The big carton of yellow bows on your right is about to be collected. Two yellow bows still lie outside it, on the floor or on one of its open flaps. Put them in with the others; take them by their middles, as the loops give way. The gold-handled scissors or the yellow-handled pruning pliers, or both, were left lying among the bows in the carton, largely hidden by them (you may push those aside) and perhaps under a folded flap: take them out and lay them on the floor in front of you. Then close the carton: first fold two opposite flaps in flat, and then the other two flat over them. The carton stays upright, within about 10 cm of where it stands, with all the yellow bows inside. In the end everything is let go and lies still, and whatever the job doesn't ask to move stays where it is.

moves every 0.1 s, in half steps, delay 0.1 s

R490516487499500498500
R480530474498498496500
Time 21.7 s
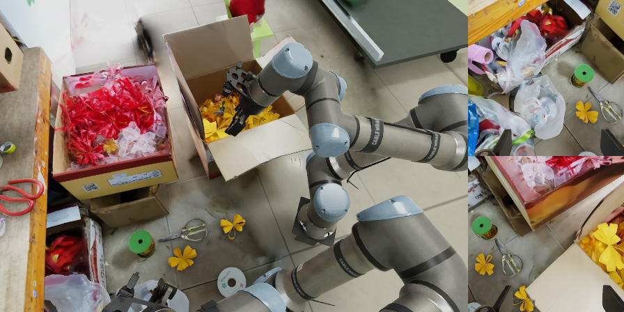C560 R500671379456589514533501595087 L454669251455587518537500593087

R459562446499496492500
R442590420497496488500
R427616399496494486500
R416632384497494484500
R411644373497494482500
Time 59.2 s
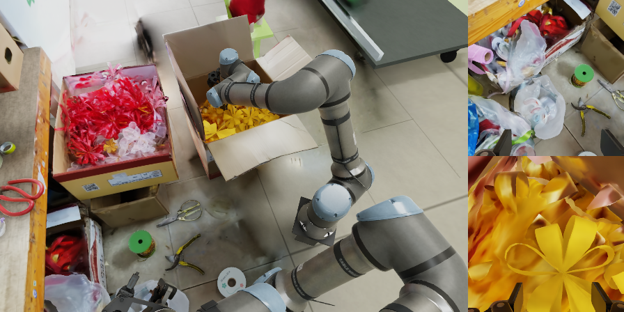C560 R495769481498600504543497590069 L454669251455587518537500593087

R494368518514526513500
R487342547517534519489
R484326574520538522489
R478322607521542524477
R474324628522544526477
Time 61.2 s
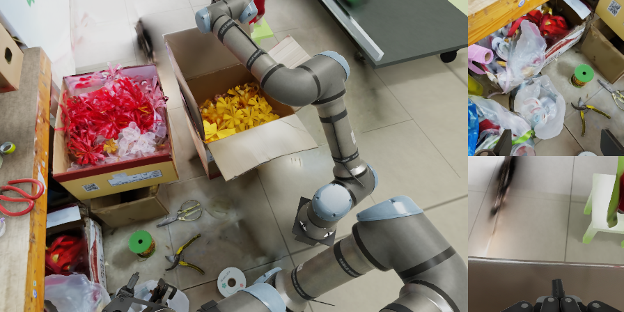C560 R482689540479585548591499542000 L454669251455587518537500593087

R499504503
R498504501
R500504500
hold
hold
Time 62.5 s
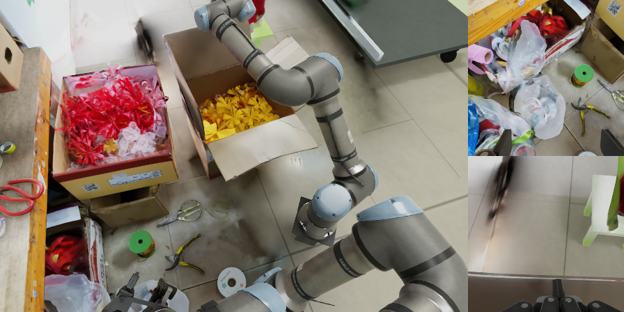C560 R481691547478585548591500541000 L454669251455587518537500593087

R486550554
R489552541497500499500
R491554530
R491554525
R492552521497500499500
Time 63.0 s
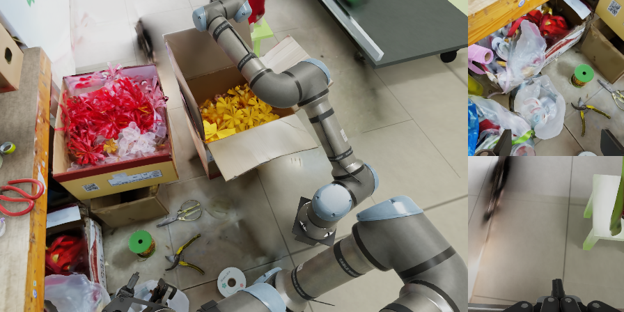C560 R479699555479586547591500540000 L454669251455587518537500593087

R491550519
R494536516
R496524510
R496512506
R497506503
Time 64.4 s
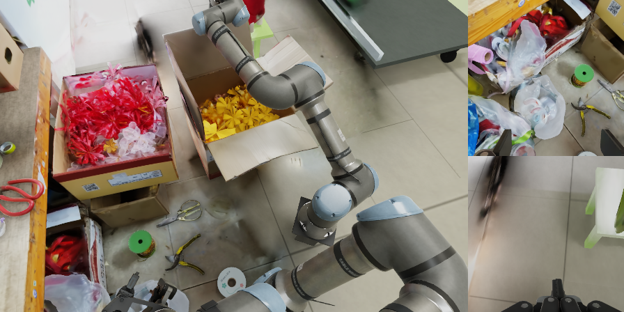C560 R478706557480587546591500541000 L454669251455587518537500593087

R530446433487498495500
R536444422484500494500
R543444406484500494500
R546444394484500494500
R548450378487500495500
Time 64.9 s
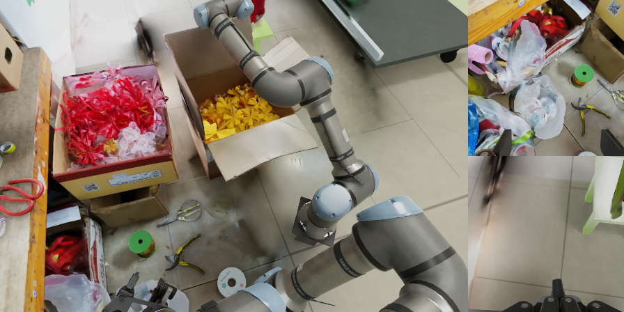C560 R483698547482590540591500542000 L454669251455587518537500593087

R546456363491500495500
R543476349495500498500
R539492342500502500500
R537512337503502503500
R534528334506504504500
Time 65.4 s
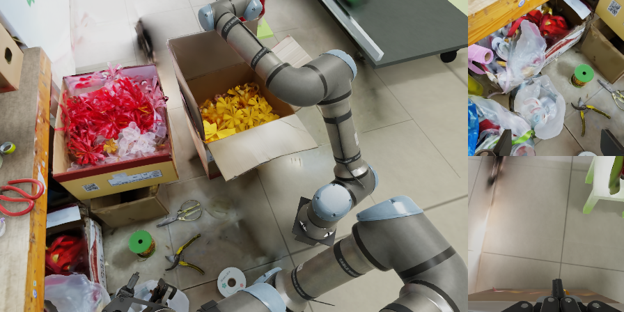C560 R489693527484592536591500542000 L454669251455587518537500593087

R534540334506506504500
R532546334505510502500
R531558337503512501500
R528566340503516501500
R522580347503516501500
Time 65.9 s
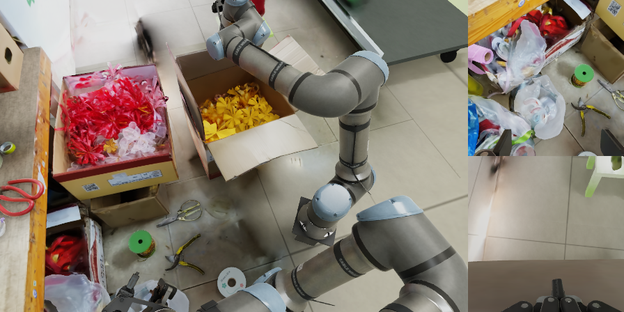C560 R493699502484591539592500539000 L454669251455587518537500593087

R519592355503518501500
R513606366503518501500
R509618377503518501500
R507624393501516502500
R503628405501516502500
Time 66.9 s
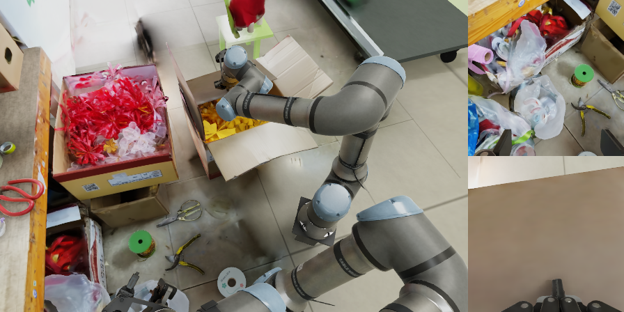C560 R496729471489590542597500526000 L454669251455587518537500593087

R506536484
R505520491
R504510494
R503506497
R502504499
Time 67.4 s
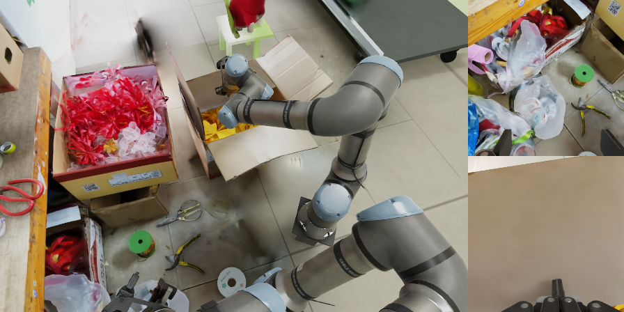C560 R496735468489590542597500526000 L454669251455587518537500593087

R502500499
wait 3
R501494478506504499500
R501488456510508498500
R502478412521516498500
R503468375529524496500
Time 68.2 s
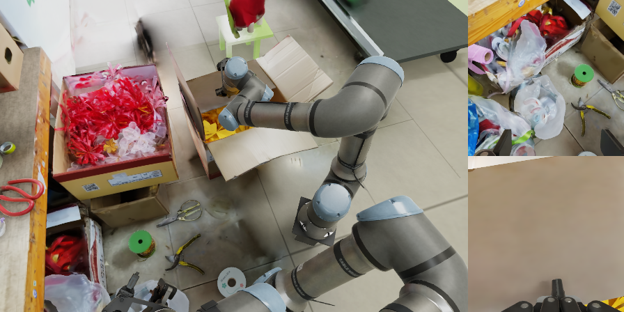C560 R497735466491589544597499524000 L454669251455587518537500593087

R506460339538530497500
R508456314543534495500
R511454300548538495500
R511452291550538494500
R510452289552538495500
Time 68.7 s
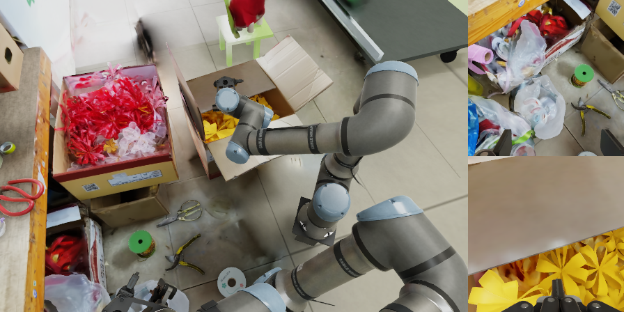C560 R497729441502580560600493507000 L454669251455587518537500593087

R510454287552538495500
R510456287554536494500
R510460283554538494500
R509460277555538496500
R512462271557540495500
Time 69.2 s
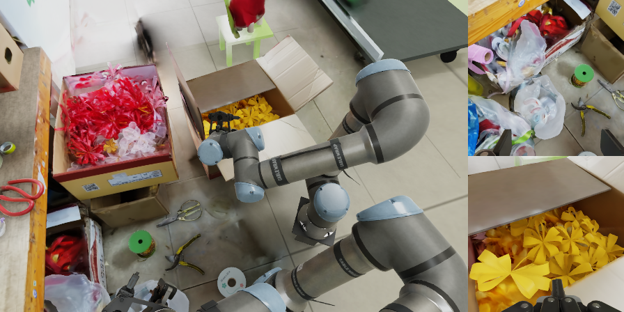C560 R499724410518563575598490485000 L454669251455587518537500593087

R513464264559540495500
R515466263559542495500
R514476266559540495500
R513488271556540494500
R512546313543532495500
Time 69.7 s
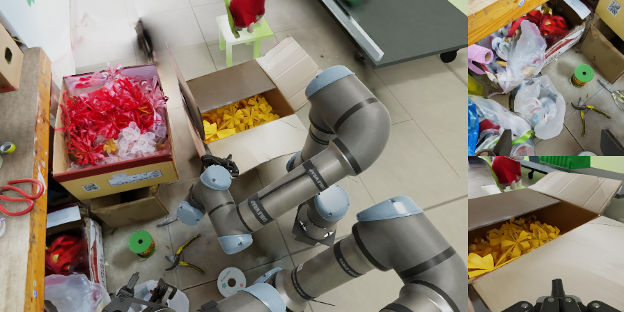C560 R500720376537540584592494462000 L454669251455587518537500593087

R511600352533524497500
R511646408521514498500
R511676454513508499500
R513652514506504499500
R513618562
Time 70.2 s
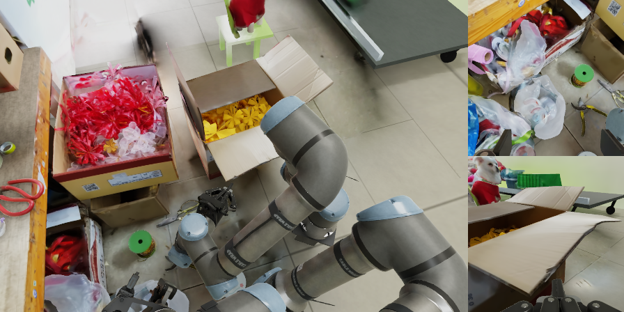C560 R501735356548525584587500451000 L454669251455587518537500593087

R513576597
R511546619
R509490607
R504442592499498498500
R500396572492484501500
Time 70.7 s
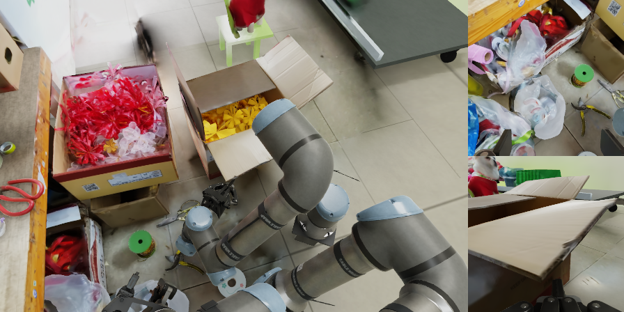C560 R503746369548524584587500450000 L454669251455587518537500593087

R497366560486468502500
R492352562476450506500
R488348568470436506500
R481354582466426508500
R475362595465422509500
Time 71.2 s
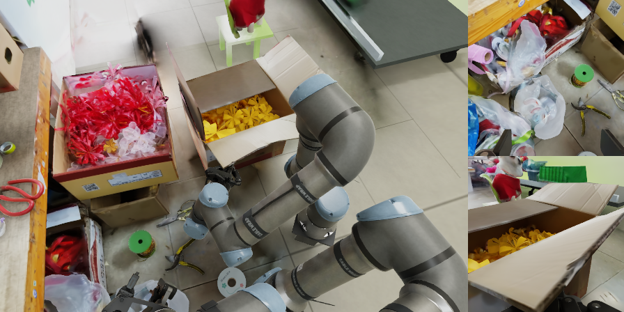C560 R502727379532533589594499467000 L454669251455587518537500593087

R472378614464428507500
R472392629463436505500
R477414645463448500500
R481430656462458497500
R486452667463466494500
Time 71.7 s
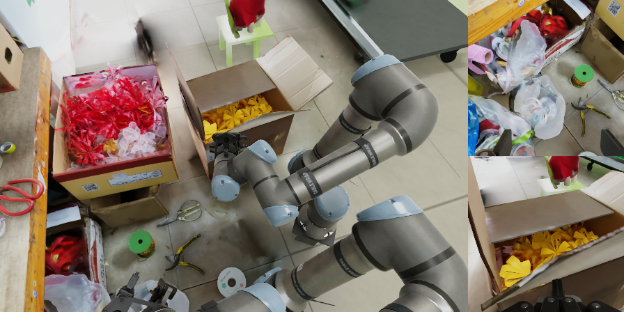C560 R498710396499552585600498502000 L454669251455587518537500593087

R489470674462468492500
R489494679460470493500
R489514683459470491500
R490538680457470492500
R490556676458470494500
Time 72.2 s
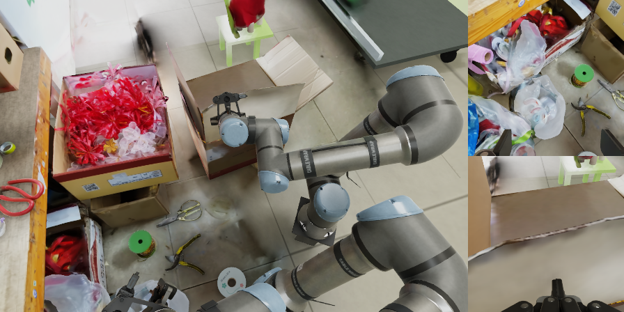C560 R496708420491569572599496517000 L454669251455587518537500593087

R496578660458470494500
R500596648460470493500
R509614629460470493500
R517628612457470492500
R517626586465476493500
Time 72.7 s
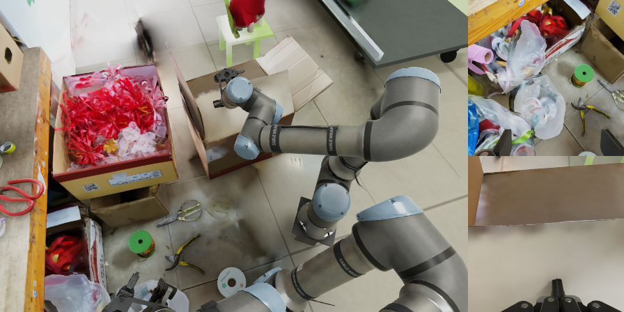C560 R496720443485584553595497532000 L454669251455587518537500593087

R516620563472480495500
R510604539481488497500
R506588524490492498500
R503560512496496500500
R502540506
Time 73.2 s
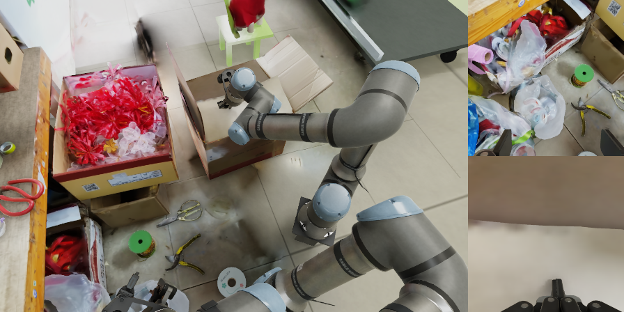C560 R498737452483590539592500540000 L454669251455587518537500593087

R501522502
R501512502
R500506500
hold
hold
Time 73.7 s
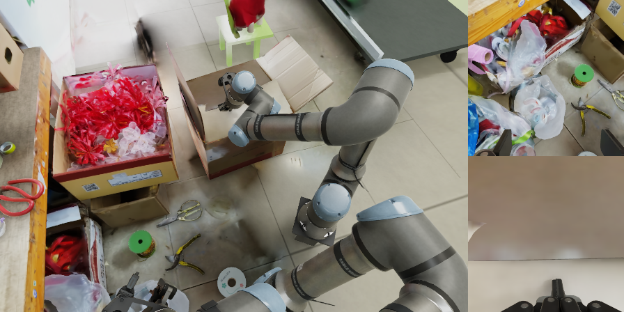C560 R498741452483591539591500541000 L454669251455587518537500593087

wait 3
R491478495
R481456491
R462412481
R445374473
R431340466
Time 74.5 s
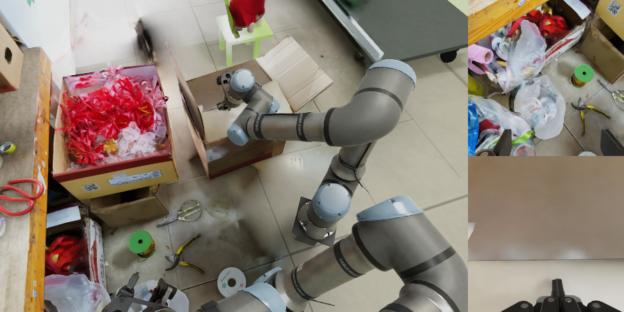C560 R496737451483591539591500541000 L454669251455587518537500593087

R423316461
R418302456
R416294455
R406298448
R396304444
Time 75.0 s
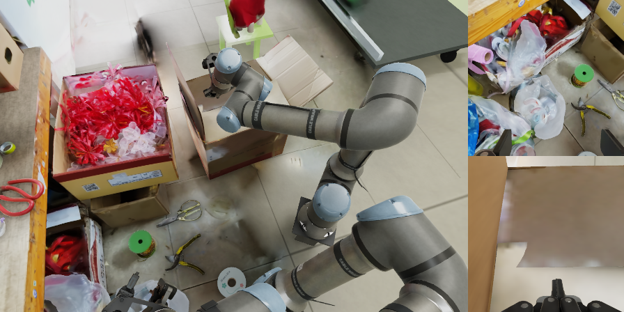C560 R484710446483591539591500541000 L454669251455587518537500593087

R370336434
R349366425
R343426423
R345474427
R380526442
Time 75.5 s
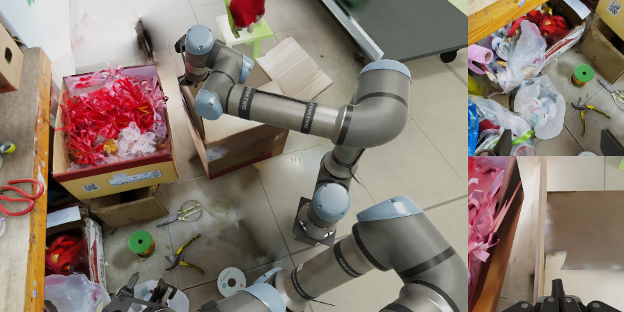C560 R464688436483591539591500541000 L454669251455587518537500593087

R413566459
R468580485
R513584505
R567568530
R605550549
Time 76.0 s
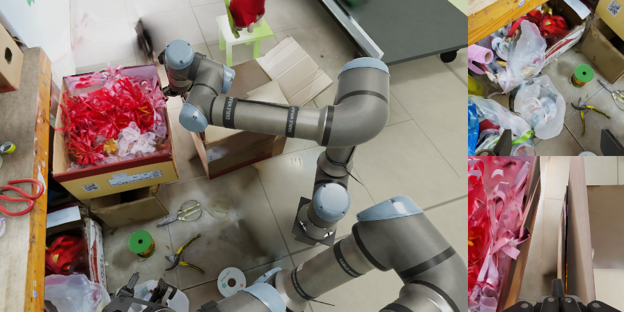C560 R454696431483591539591500541000 L454669251455587518537500593087

R632542559
R647540566
R649554565
R647568566
R639588561
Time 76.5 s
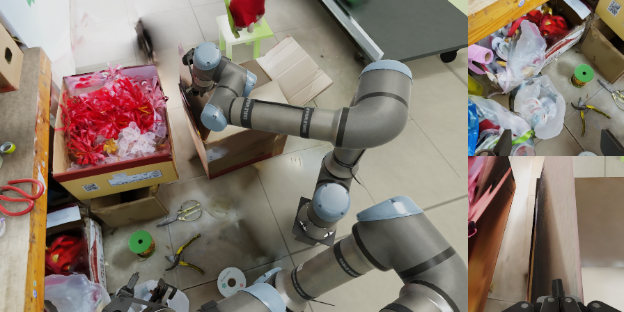C560 R473704440483591539591500541000 L454669251455587518537500593087

R628604556
R614620549
R600632542
R579626534
R561620526
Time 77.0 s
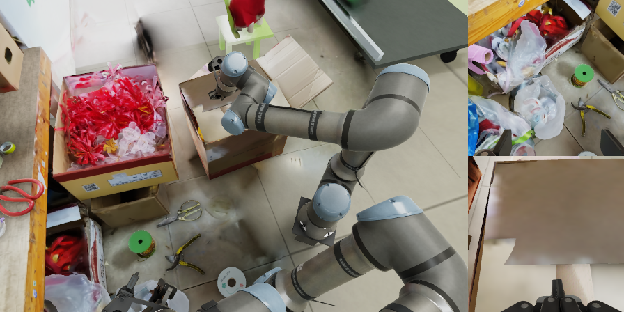C560 R491719448483591539591500541000 L454669251455587518537500593087

R545600518
R531586513
R521560508
R513538505
R506520504
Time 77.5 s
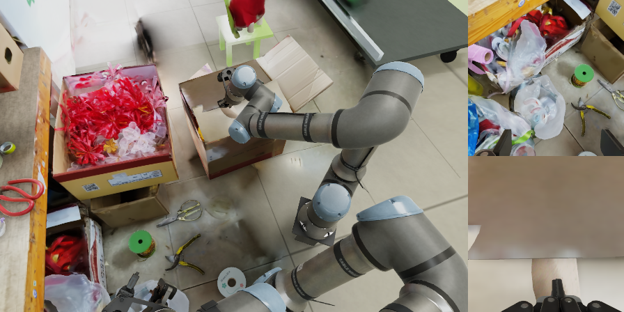C560 R498734451483591539591500541000 L454669251455587518537500593087

R503510501
R500504500
R500502500
hold
hold
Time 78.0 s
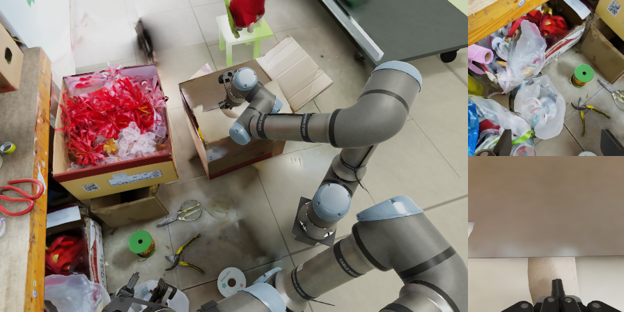C560 R498736451483591539591500541000 L454669251455587518537500593087

hold
R523492508496496502500
R543486514494492501500
R587474530488486503500
R625464543484480504500
R658452555481476506500
R680446560479472507500
R695442565477470508500
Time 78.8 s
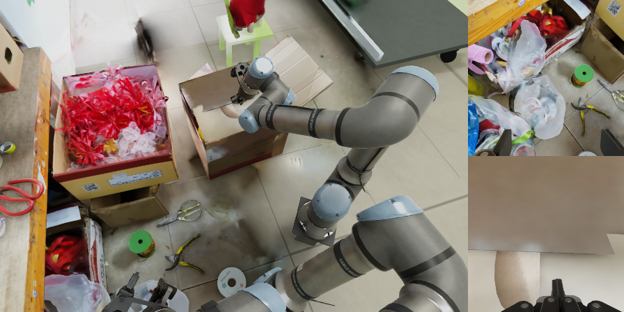C560 R512733456479593531588504548000 L454669251455587518537500593087

R702438566478470509500
R707438568476470510500
R709436568476470510500
R711438567479468511500
R714440563479468511500
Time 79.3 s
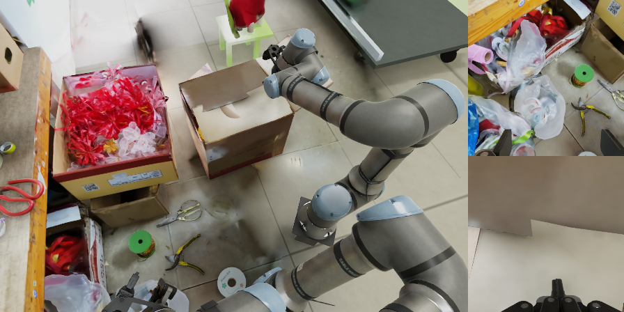C560 R543724466472595515579514560000 L454669251455587518537500593087

R716446543493468520500
R719452524505470528500
R715462489527474543500
R710472463548478556500
R698484433563482567500
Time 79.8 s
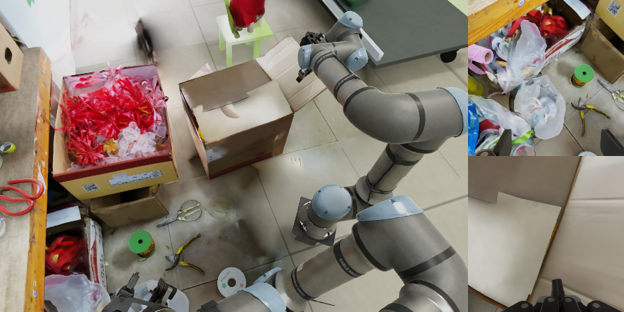C560 R575717472459591508566524571000 L454669251455587518537500593087

R687490414576486572500
R670528419575488568500
R658564431570492562500
R621610468551496543500
R590646503533498527500
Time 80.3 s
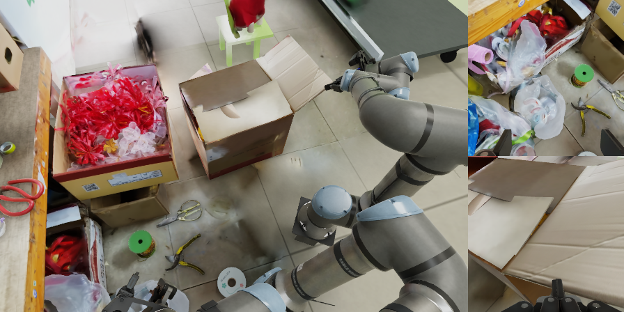C560 R602720462429564530552519583000 L454669251455587518537500593087

R541632541520500516500
R500610567509500507500
R468572583
R446542593
R441480571
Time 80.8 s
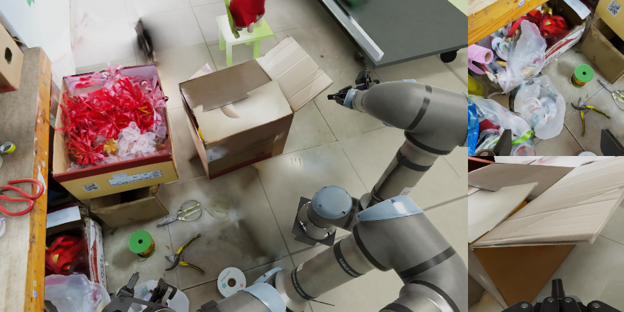C560 R608737468424554536550514585000 L454669251455587518537500593087

R442428547
R440386517
R435358495
R423352476493496494500
R412354466486494488500
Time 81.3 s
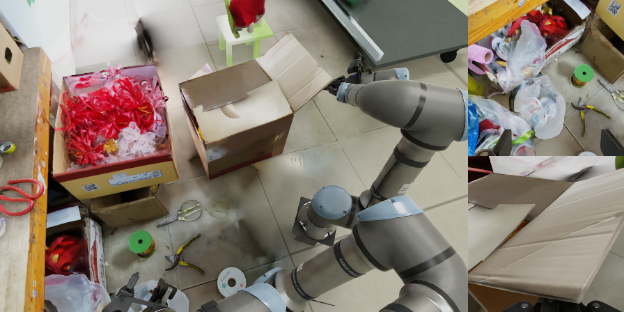C560 R599727474424553536550514586000 L454669251455587518537500593087

R394366456474488480500
R382378448467484473500
R368398439460480467500
R359412434456478462500
R350436429453476461500
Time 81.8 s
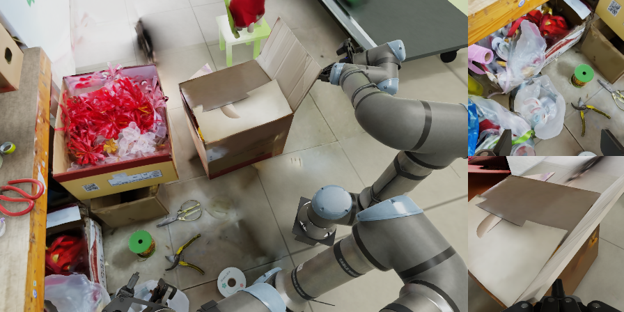C560 R583708468428565523546520586000 L454669251455587518537500593087

R343454428452478459500
R338476436459488459500
R334494447468500459500
R333518460476512458500
R333536471482520458500
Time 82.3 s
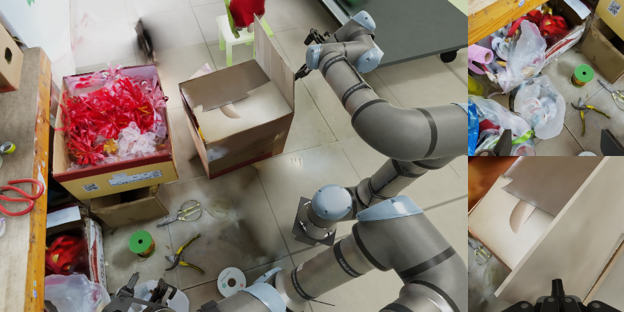C560 R559703458442582500544531584000 L454669251455587518537500593087

R338558482486526458500
R344576486488530457500
R353594493488530457500
R364610497488532457500
R380624503489530459500
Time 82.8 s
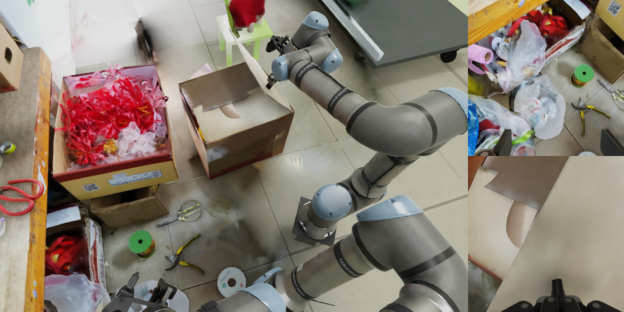C560 R536712455462592499560526576000 L454669251455587518537500593087

R395634508489530459500
R418630507492524466500
R437622505494518475500
R456604504497512484500
R470590500498508490500
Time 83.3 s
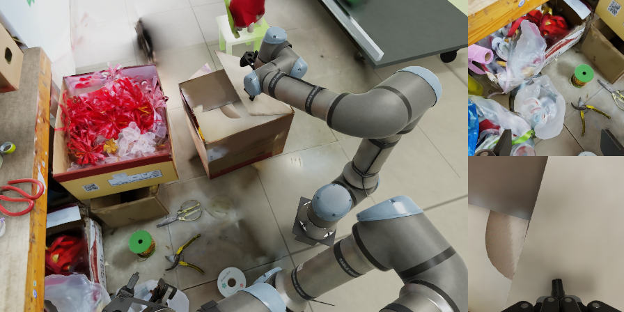C560 R521731456480598498574516565000 L454669251455587518537500593087

R482562499500504496500
R490540498
R495522498
R497510499
R497506499
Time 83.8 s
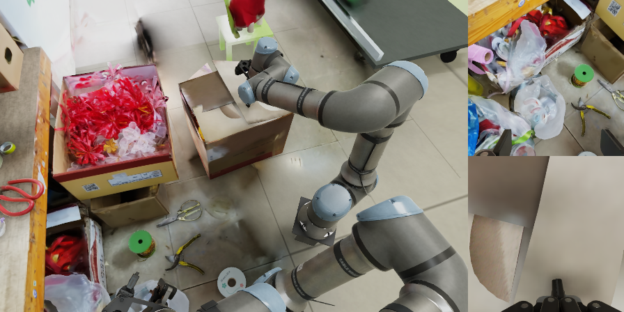C560 R518740456483598498576514564000 L454669251455587518537500593087

hold
hold
hold
hold
hold
